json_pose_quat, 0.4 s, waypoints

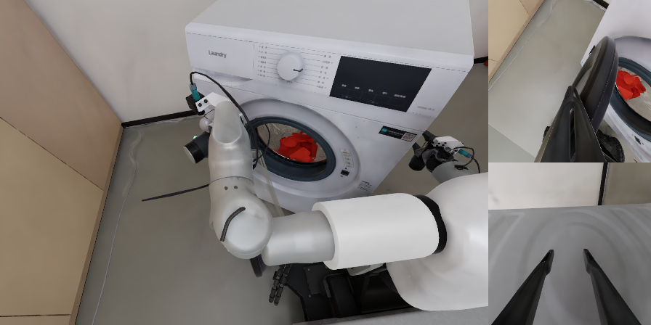R 361 -218 489, 99 -10 -11, -11 3 -99, 41. L 273 433 698, 47 34 -81, 61 -80 2, 0. Camera -78 354 1081, 58 3 -81, -11 -99 -11
{"right": {"position": [0.361, -0.218, 0.489], "rotation": [0.453, -0.495, 0.556, -0.490], "gripper": 0.041}, "left": {"position": [0.273, 0.433, 0.698], "rotation": [0.090, -0.901, -0.306, -0.294], "gripper": 0.000}}

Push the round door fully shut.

{"left": {"position": [0.273, 0.410, 0.696], "rotation": [0.079, -0.907, -0.267, -0.317]}}
